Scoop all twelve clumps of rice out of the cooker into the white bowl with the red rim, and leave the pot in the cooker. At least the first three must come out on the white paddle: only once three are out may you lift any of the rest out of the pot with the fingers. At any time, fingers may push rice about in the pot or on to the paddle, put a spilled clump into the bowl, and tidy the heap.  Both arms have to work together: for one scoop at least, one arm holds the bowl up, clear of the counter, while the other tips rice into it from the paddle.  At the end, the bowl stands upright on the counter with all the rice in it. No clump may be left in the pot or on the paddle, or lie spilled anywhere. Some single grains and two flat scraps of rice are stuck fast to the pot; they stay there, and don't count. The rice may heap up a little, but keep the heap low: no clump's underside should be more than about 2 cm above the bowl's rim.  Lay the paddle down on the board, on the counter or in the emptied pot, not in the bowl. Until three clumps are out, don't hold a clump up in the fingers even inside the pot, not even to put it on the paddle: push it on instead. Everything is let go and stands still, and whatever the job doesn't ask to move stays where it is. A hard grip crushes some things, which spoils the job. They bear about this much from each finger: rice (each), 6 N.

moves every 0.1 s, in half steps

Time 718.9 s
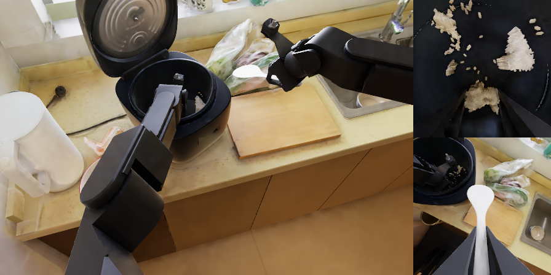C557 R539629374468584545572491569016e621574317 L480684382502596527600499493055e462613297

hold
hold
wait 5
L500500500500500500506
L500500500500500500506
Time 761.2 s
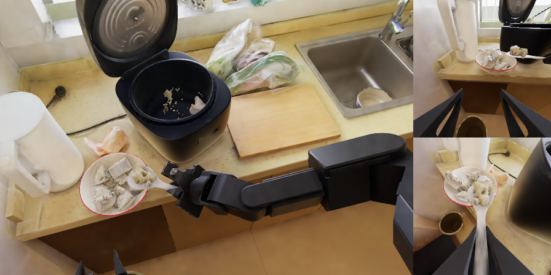C557 R479674323434567532537492593016e583622322 L443673284465523591594502535067e480663165

R487498502474500459490 L509508505e490500499
R471454513475502464490 L509506505
R469452512470510466490 L496506499
R466458509467514472490 L494506498
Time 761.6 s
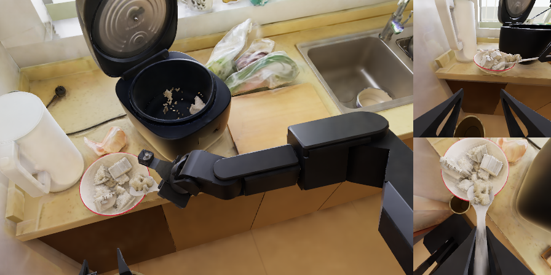C557 R476669322457589514538504592016e570613326 L445674285466523591594501535067e480664166

R464462510466518474490 L496504499
R461462518465526477490 L496502499
R461462520464530481490e441484495
R465464521464534488490e448486493 Le485498496
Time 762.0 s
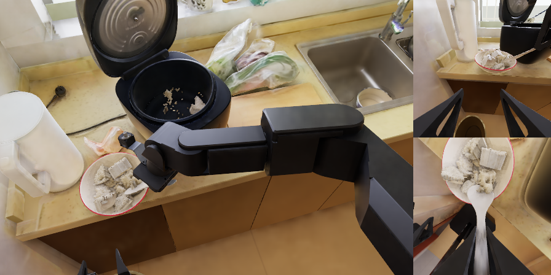C557 R470663322475596493555520581016e558607326 L444674284465524591594501535068e479663165

R465466521464538489490 Le485498496
R476434524480526490490 L504500501
R481404524492516493490
R491376522505506497490e486390513
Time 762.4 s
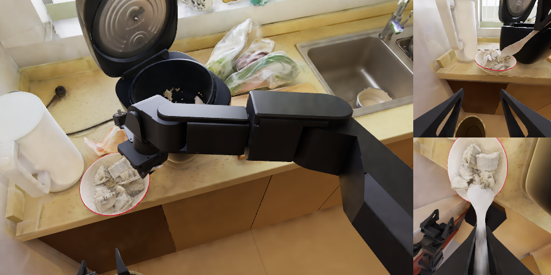C557 R466651324480596481569527567016e551599326 L444674284466524591594502535068e477663165

R494368519515498500490e493376510
R513374533524492495490
R525388534521492493490
R546420563521492493490
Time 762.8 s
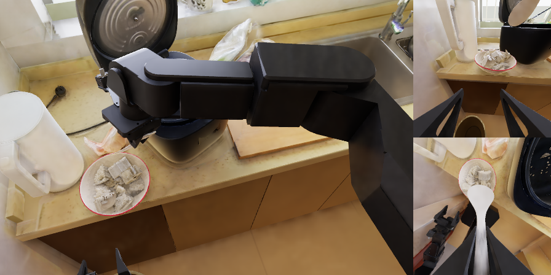C557 R467627329483598493566517574016e551577327 L444674285466524591594501535068e477663165

R567438592524494495490e558414502
R584458614525500493490e566420501
R587458617526498491490
R553476576516502494490
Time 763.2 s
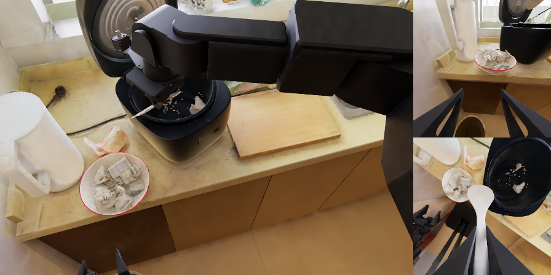C557 R479617347487599508561502579016e560564327 L444674284466524591594501535068e477663165

R529496536503506497490
R510504507
R507502504
R505502504
R505502504
R505502504
R505500504
R503500503
R503500503
R503500503
hold
R503500503
hold
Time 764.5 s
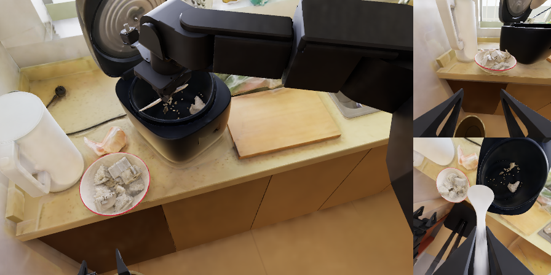C557 R481617349488599508562501578016e562564327 L444674284466524591594501535068e477663165

hold
hold
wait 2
R519506520510470503490
R538512540519442506490
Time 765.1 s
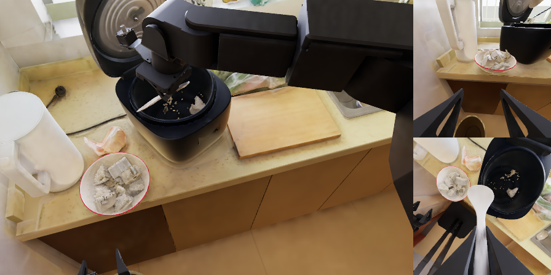C557 R482617352485598512548497588016e565564328 L444674284466524591594501535068e477663165

R561520557521438506490
R558526550519438506490e570502502
R539530545520438502490e540500499
R536520556528438498490
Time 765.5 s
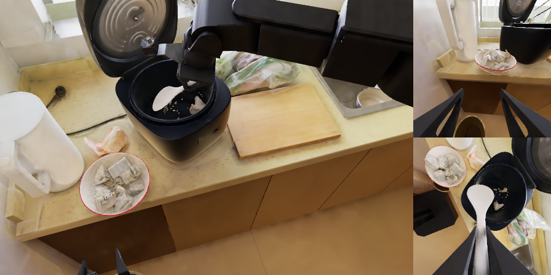C557 R492621361473595518499481598016e577564328 L444674284466524591594501535068e477663165

R528506560527440501490
R529504565527440501490
R523498563528442498490
R514488560530444498490
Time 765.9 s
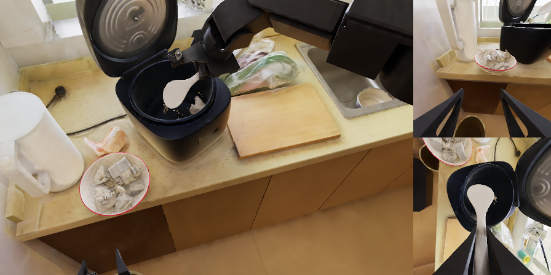C557 R498624373465591523454462580016e579564328 L444674284466524591594501535068e477663165

R495480553530442498490e485506502
R480474540529438500490e479498500
R461478520525436501490
R471488514529436492490
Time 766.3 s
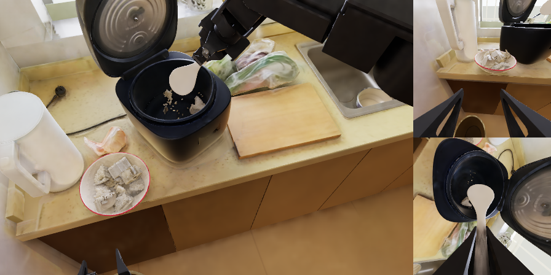C557 R500621385455586526426448544016e577563328 L444674284466524591594501535068e477663165

R469480512534434489490
R470482510534434489490
R474490505534436485490
R475496499534438485490
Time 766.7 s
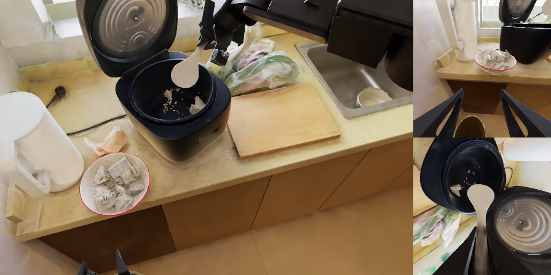C557 R497618390449582526414449492016e575557327 L444674284466524591594501535068e477663165

R471488498533436487490
R471486498533436487490
R477488502533440487490
R480490498533442487490
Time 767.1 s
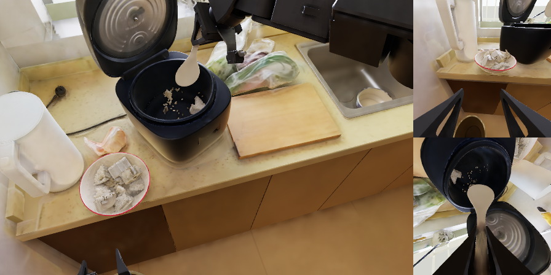C557 R494616391445581521426465443016e573557326 L444674284466524591594501535068e477663165

R480488496532442489490e489510503
R479488494532442489490e484514504
R479494492529444494490
R487514488528442489490
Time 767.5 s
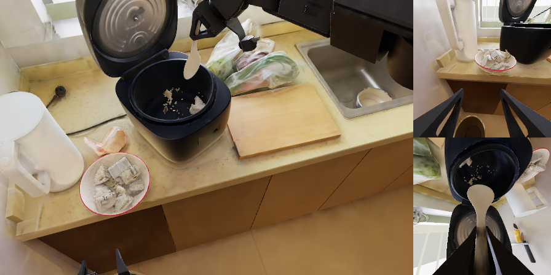C557 R493612390443580517457489410016e572557326 L444674284466524591594501535068e477663165

R490520485528442489490
R493518490528444489490
R501518490528444491490
R506520493528444491490e470518504
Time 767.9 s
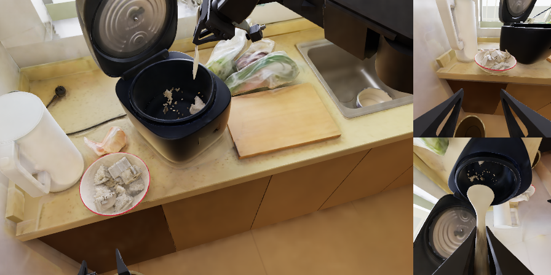C557 R496613388443581511501514401016e568558327 L444674284466524591594501535068e477663165

R513522491528446491490e472514502
R501514490523446500490
R493540488514468496490
R477562493503494497490
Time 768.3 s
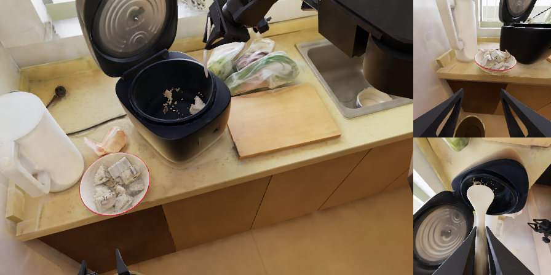C557 R500617389444582509526529408016e565559327 L444674284466524591594501535068e477663165

R485594485496496491490
R489618480493496488490
R485608481497498489490
R482592484499498487490
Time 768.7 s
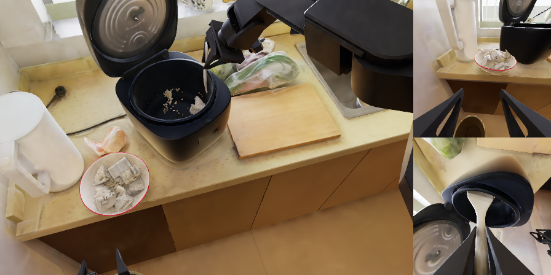C557 R500634389448585510527527408016e563567328 L444674284466524591594501535068e477663165

R484574483498498487490e463530500
R480568484499498487490
R484542489500498492490
R487522488
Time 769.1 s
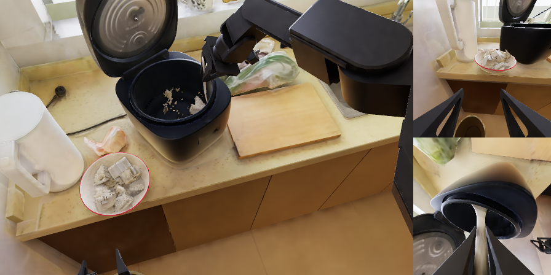C557 R499643389453588511528526408016e559571328 L444674284466524591594501535068e477663165

R488514490
R489512488
R488512490
R489514488
R488512490
R493510490
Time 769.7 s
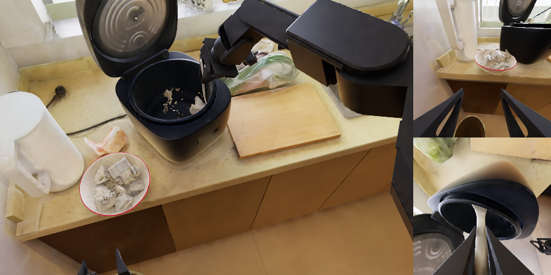C557 R498644388453588510529526408016e558571328 L444674284466524591594501535068e477663165

R495506494
R497502497
hold
hold
hold
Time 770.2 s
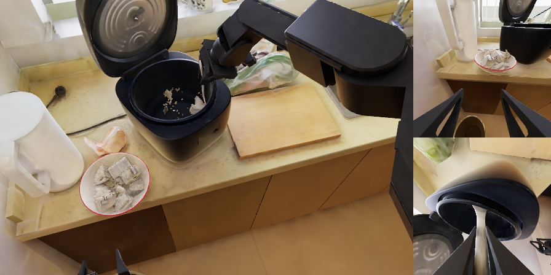C557 R497644387454588510529526408016e557572328 L444674284466524591594501535068e477663165

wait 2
R496504499499502496490
R490506497500504492490
R484506497502504492490
R484506499502502492490
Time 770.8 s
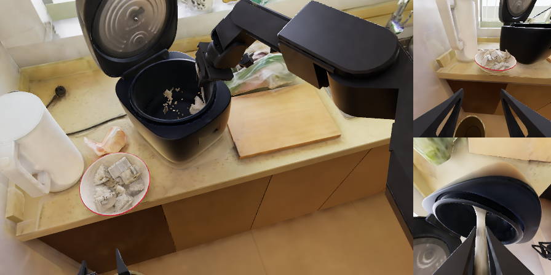C557 R496646387460591511530525408016e555572328 L444674284466524591594501535068e477663165

R485506500501504490490
R489504503502504492490
R491504502504504495490
R499508502504504495490
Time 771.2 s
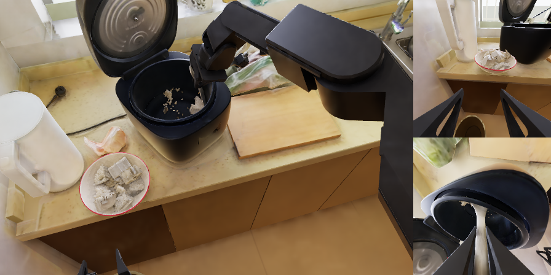C557 R494647387466593515529525408016e551573327 L444674284466524591594501535068e477663165

R495512494501502496490
R494512492501500496490
R488512490501500496490
R488512492502500494490
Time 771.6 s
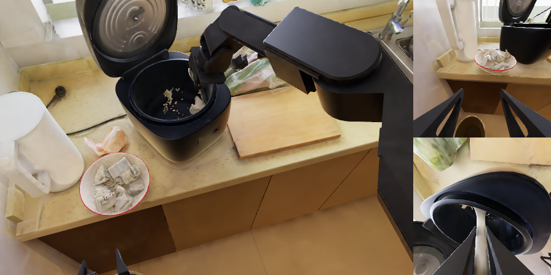C557 R494649387470594517528526408016e550574327 L444674284466524591594501535068e477663165

R484512489501500496490
R490512493501502496490e499510502
R492510493
R485510494500502500490
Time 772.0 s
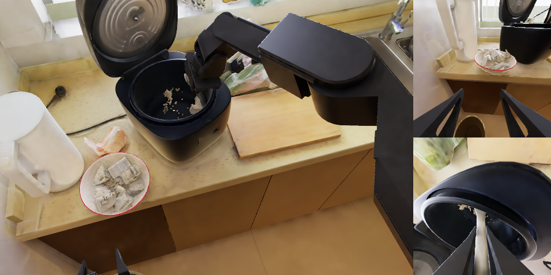C557 R492652386473595518529526408016e549576327 L444674284466524591594501535068e477663165

R487508496
R485504494502500501490
R488506497
R489508495501500498490
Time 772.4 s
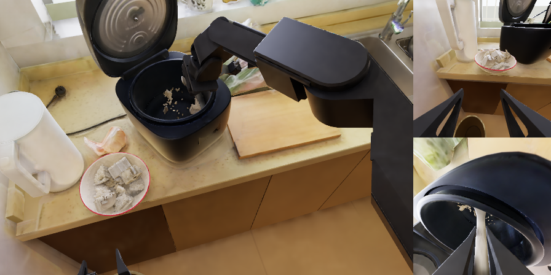C557 R491654386475595520528527408016e547577326 L444674284466524591594501535068e477663165

R488510492
R482508491
R488506499
R491504502
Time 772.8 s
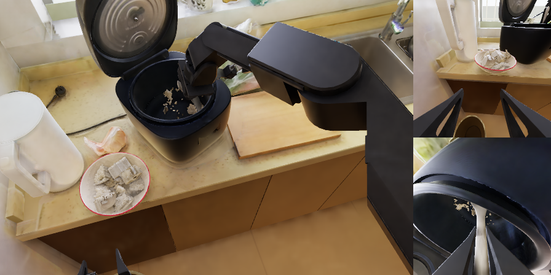C557 R488656384475595520529527408016e545578326 L444674284466524591594501535068e477663165

R488502499499504502490
R486498498499506504490
R484496497498506506490
R481496494498504506490
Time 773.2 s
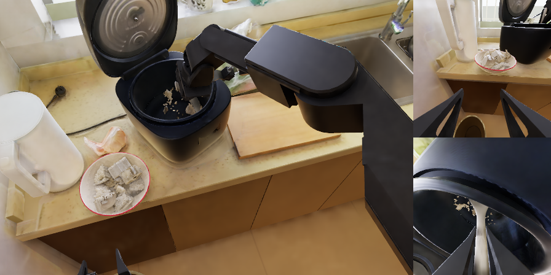C557 R487656385476595521526527407016e544579325 L444674284466524591594501535068e477663165

R478496491498504506490
R478496491498506506490
R483496493498504506490
R482498489498502506490
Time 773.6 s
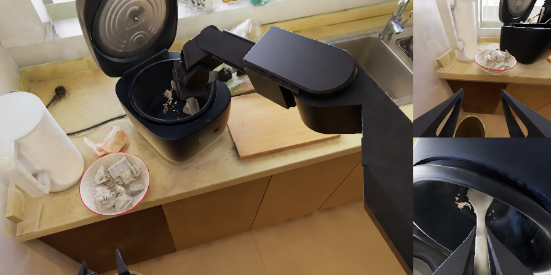C557 R484656385475594523522529407016e544579325 L444674284466524591594501535068e477663165

R481498488499506504490
R481496488496508505490
R484498489496504505490
R484496491497506503490
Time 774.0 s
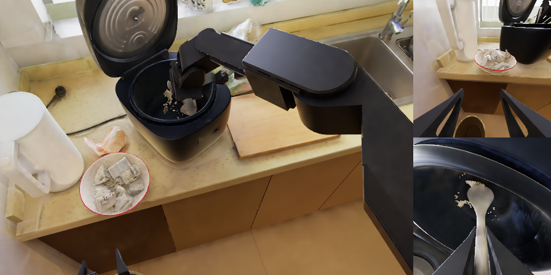C557 R482656384475594524517529406016e544579325 L444674284466524591594501535068e477663165

R481496488497510503490
R475496486499510504490
R478498483497506503490
R478498483497508503490
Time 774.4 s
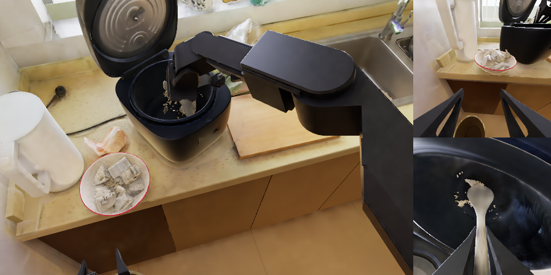C557 R480656383477594526509529405016e544580325 L444674284466524591594501535068e477663165

R477496487496514505490
R476496483496514505490
R480496484497508503490
R481496480496510507490
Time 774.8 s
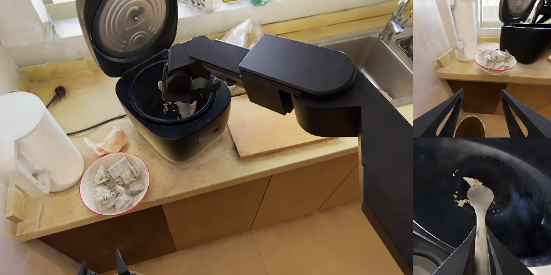C557 R477655382478593529499529404016e544580325 L444674284466524591594501535068e477663165

R482492484495520509490
R489496482494514507490
R500498494497506503490e517510507
R508498502
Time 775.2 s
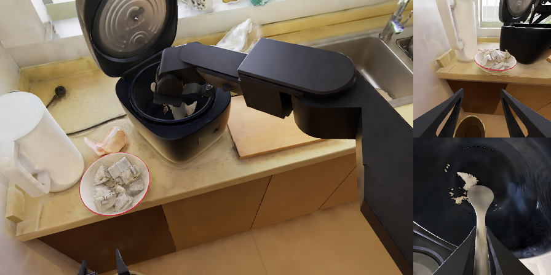C557 R474655379478593529492528404016e545581326 L444674284466524591594501535068e477663165

R509498505
R514498508
R512496508
R508496507
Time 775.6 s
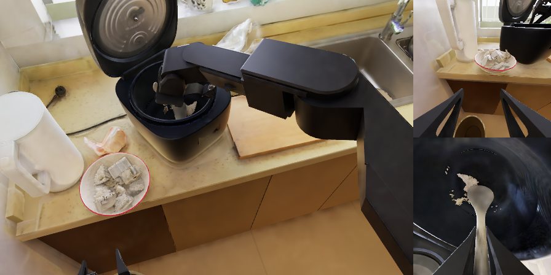C557 R475655380478593529491527404016e546582326 L444674284466524591594501535068e477663165

R503496503
hold
hold
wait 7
R504486499501498504490
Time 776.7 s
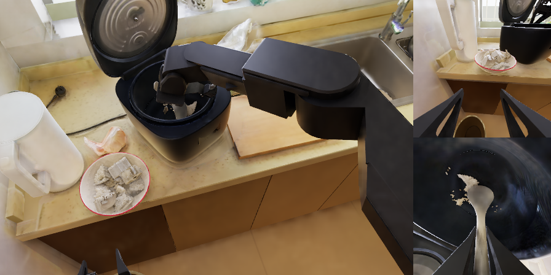C557 R475655380477593528490527404016e547581326 L444674284466524591594501535068e477663165

R509474498502498507490
R518468503502498509490
R514456508501498511490
R518458511503498511490
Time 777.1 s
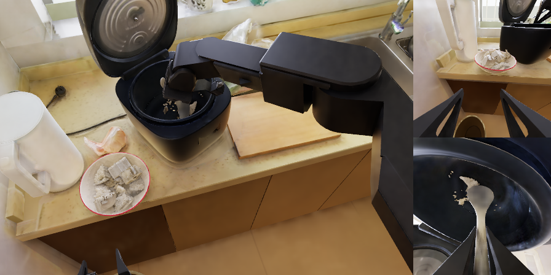C557 R479651380471592527489525404016e555580328 L444674284466524591594501535068e477663165

R523464515502498513490
R533476516502498513490
R538480521504498514490
R536484519505498512490
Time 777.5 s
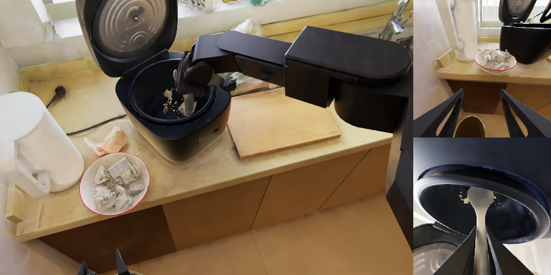C557 R486648383462588528487524404016e564579330 L444674284466524591594501535068e477663165

R532490518503498511490
R524498517504498507490
R520508516
R508510507
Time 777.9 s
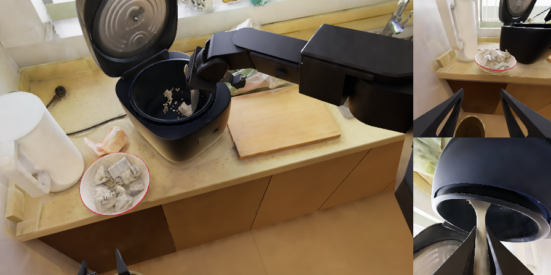C557 R490647386457586529486525404016e569579330 L444674284466524591594501535068e477663165

R505508506
R503508503
R503508503
R503508503
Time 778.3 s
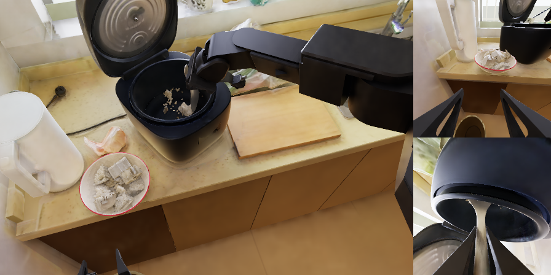C557 R490647386457586529487525404016e569579330 L444674284466524591594501535068e477663165

R503508503
R501508502
R501508502
R500506500
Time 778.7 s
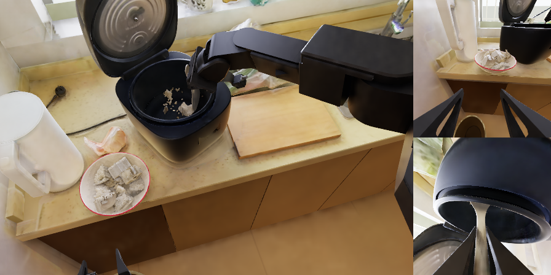C557 R490647387457586529486526404016e569579330 L444674284466524591594501535068e477663165

R499504498
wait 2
R498506499498502499490
R498512499
R496514499
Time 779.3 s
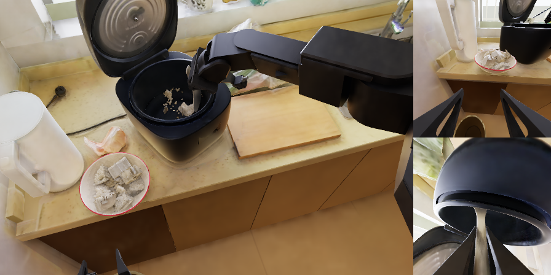C557 R491649387458586529485525404016e569580330 L444674284466524591594501535068e477663165

R490514497499500498490
R486512498499500496490
R484510497
R485510496499500496490
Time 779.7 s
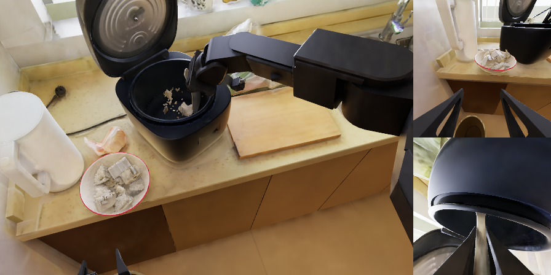C557 R490651387460587529485525404016e566581330 L444674284466524591594501535068e477663165

R486512498498502493490
R480510498500502494490
R480506496
R483504495499502496490
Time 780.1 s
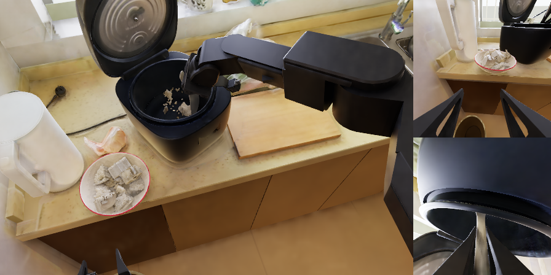C557 R488653387464589530486526405016e562582330 L444674284466524591594501535068e477663165

R484504499500504494490
R476502497502502494490
R473502492499502496490
R479502494499502496490
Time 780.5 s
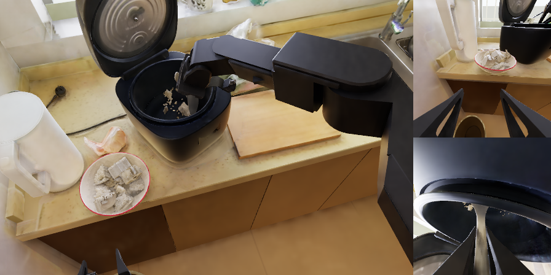C557 R486654387469590531485527405016e558582329 L444674284466524591594501535068e477663165

R480502498501502496490
R480504496502502494490
R477504493500500494490
R475504493500500494490
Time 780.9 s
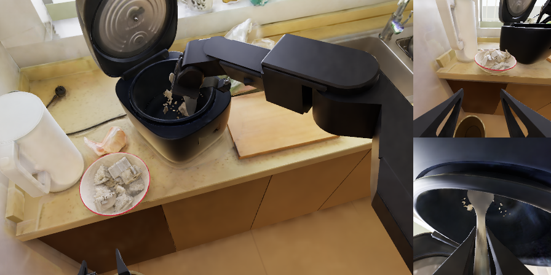C557 R483654387474591532485529405016e553582328 L444674284466524591594501535068e477663165

R478502496
R481504494501500496490
R483504495502498494490
R479504492502496492490
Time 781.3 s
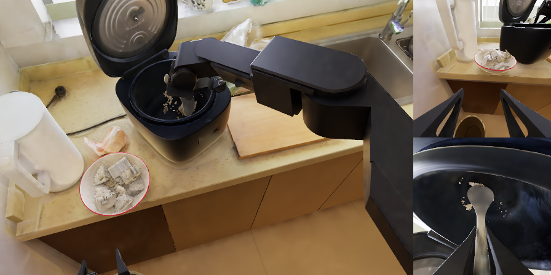C557 R481655387477592533486530406016e549582327 L444674284466524591594501535068e477663165

R478504491504496493490
R481502493
R484502491501496496490
R484502491501494496490
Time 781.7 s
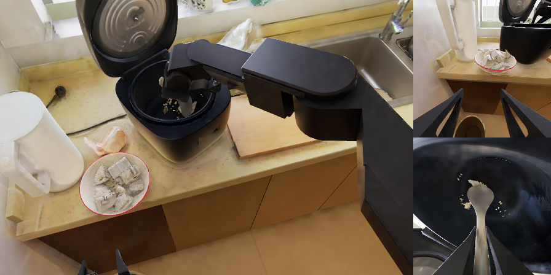C557 R478655386479592534490532406016e545582326 L444674284466524591594501535068e477663165

R481502488504492495490
R481502488503494497490
R481500486502490499490
R480500484500486500490
